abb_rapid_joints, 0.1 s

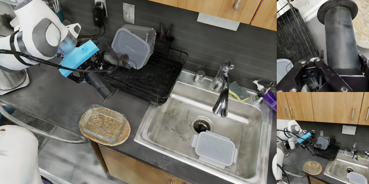R joints 107 24 -86 -147 -2 148 -32, 454 73 370, 14 -39 -91, -79 51 -34, 57. Camera 28 -276 1016, 54 22 -82, 37 -93 0
MoveAbsJ [107.1,23.6,-86.1,-146.8,-1.6,148.3,-32.4], vmax, fine, tool0;
g_MoveTo 57.4;

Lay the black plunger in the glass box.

MoveAbsJ [106.5,23.5,-83.0,-148.4,-6.6,143.0,-39.2], vmax, fine, tool0;
g_MoveTo 17.7;
